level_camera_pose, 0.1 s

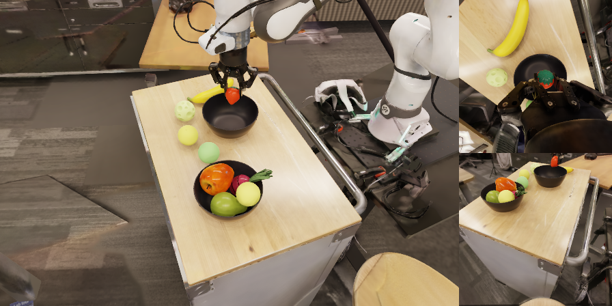R 14 622 771, 1 100 0, 97 -1 -23, 40. Camera 728, 0 76 65, 100 0 0
R503655443501600500597499477040

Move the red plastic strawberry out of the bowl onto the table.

R507653428501600500597499478000
